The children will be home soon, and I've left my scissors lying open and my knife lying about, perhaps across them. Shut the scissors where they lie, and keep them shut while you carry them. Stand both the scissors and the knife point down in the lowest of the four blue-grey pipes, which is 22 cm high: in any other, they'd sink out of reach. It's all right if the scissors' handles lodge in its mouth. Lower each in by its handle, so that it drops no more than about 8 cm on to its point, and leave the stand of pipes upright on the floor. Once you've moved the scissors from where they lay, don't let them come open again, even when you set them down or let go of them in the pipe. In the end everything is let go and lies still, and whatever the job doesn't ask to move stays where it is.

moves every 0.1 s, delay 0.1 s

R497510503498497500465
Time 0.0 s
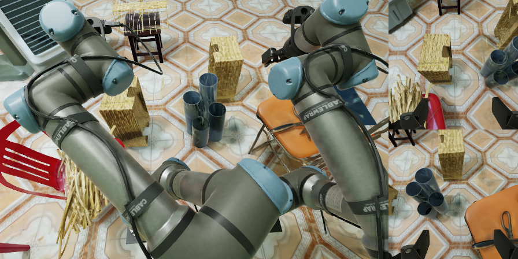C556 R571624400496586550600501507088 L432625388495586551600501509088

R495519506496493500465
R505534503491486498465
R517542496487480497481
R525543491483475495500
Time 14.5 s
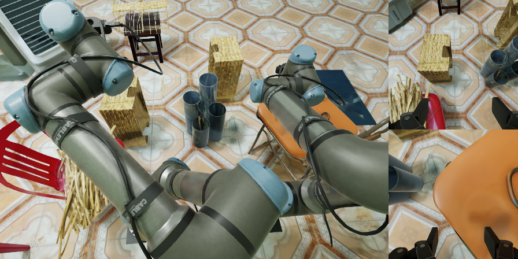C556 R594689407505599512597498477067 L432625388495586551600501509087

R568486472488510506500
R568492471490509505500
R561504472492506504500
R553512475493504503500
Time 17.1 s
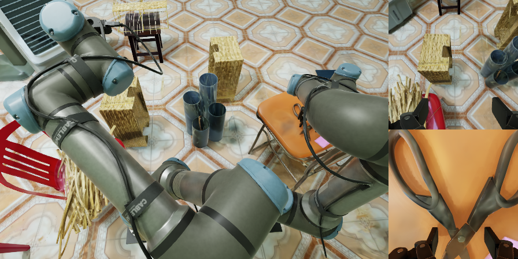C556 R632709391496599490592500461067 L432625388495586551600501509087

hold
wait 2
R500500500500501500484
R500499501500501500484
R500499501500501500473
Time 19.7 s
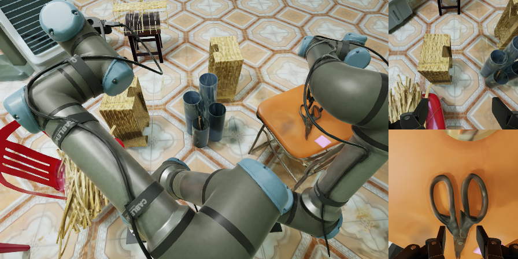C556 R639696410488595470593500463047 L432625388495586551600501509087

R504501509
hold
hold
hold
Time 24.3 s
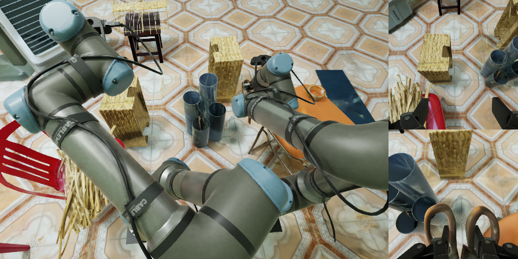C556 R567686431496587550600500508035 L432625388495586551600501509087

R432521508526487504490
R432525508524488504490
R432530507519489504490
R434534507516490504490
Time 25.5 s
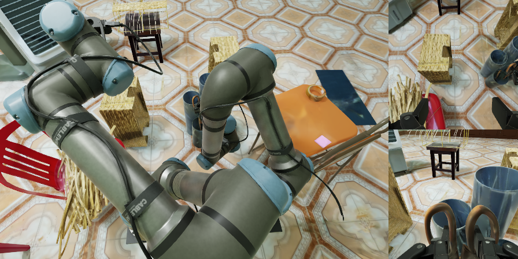C556 R508720442469548582593499536035 L432625388495586551600501509087

hold
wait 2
R500511499
R501523499
R501538498
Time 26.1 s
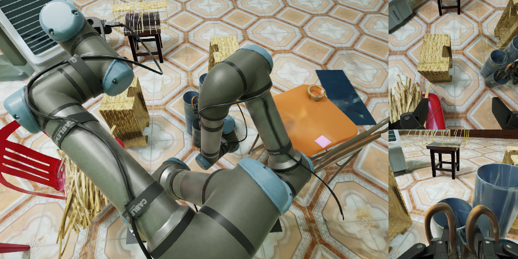C556 R507722442469547582593499536035 L432625388495586551600501509087

R500543498
R500547498
R500545498
R501541498
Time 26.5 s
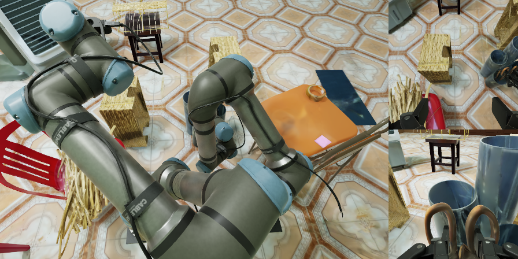C556 R508737442469547582593499536035 L432625388495586551600501509087

R501538497
R500533498
R500531498
R500526499
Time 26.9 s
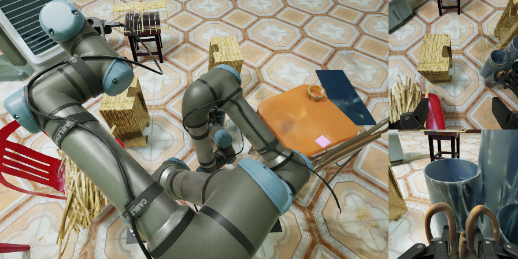C556 R508751441469547582593499536035 L432625388495586551600501509087

R500525498
R500521499
R500520499
R500517499
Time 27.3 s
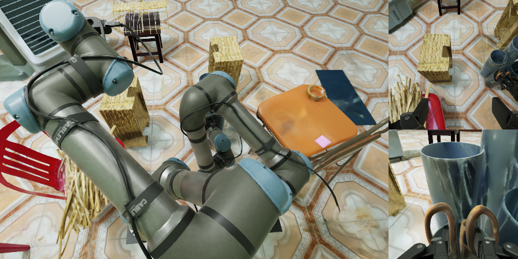C556 R508759441469547582593499536035 L432625388495586551600501509087

R500516499
R500513499
R500512499
R500511499
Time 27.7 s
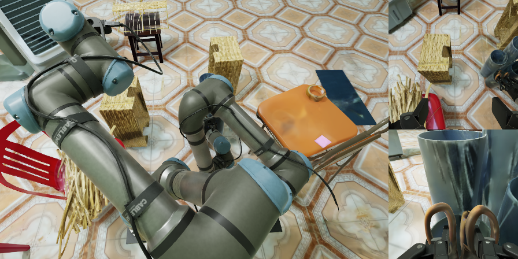C556 R508764441469547582593499536035 L432625388495586551600501509087

R500511499
R500507499
R500504499
R499502499
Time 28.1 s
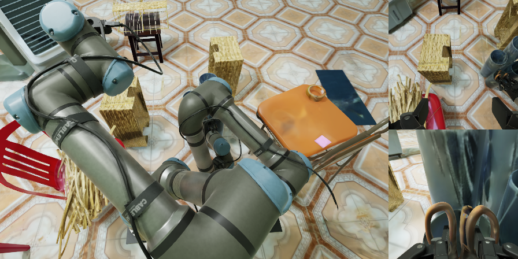C556 R508767441469547582593499536035 L432625388495586551600501509087

R499502499
R499502499
R499502499
R499502499
R499502499
R500502499499499500514
R500502498499499500508
R500501498499499500508
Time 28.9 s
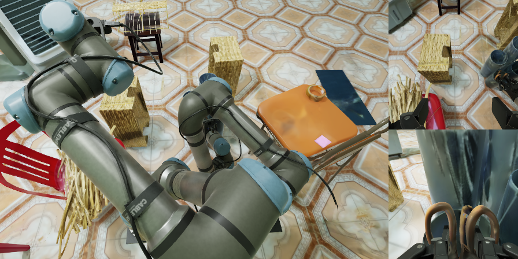C556 R508767440468547582593499537037 L432625388495586551600501509087

R500500498500500500505
R501498496
R502496494
R504493490
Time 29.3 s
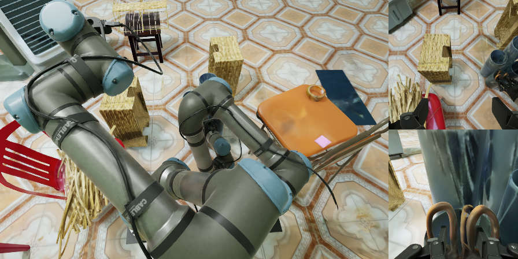C556 R508766440468547582593499537043 L432625388495586551600501509087

R504489488
R503482485
R504477484
R504468482500500500540
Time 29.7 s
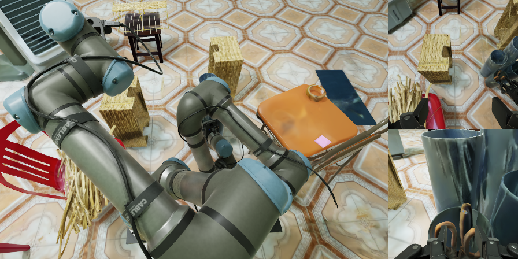C556 R510762435468548582593499537043 L432625388495586551600501509087

R504462481500500500540
R503455480500500500540
R502452481500500500532
R501458485500500500519
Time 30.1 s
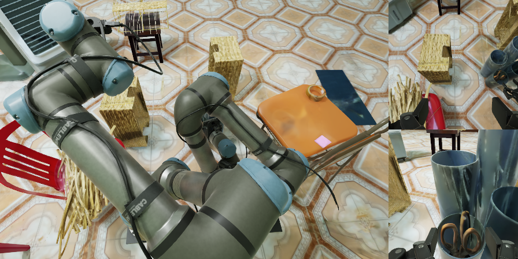C556 R512748428468548582593499537076 L432625388495586551600501509087

R500466489500500500506
R500483495
R500492498
hold
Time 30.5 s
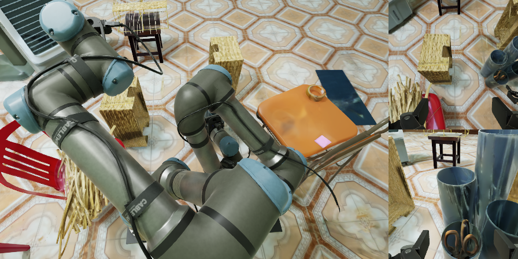C556 R512737425468548582593499537088 L432625388495586551600501509087

hold
hold
hold
hold
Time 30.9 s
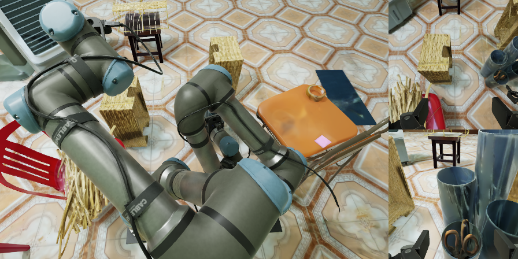C556 R512737425468548582593499537088 L432625388495586551600501509087

hold
hold
hold
hold
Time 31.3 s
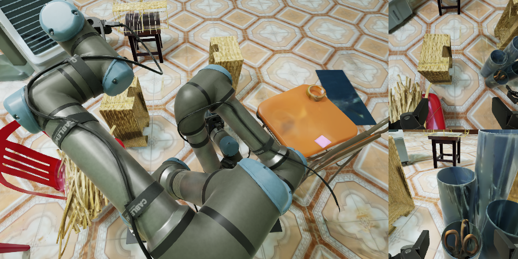C556 R512737425468548582593499537088 L432625388495586551600501509087

hold
hold
hold
hold
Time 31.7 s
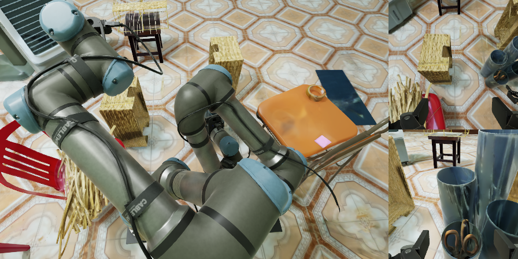C556 R512737425468548582593499537088 L432625388495586551600501509087

done
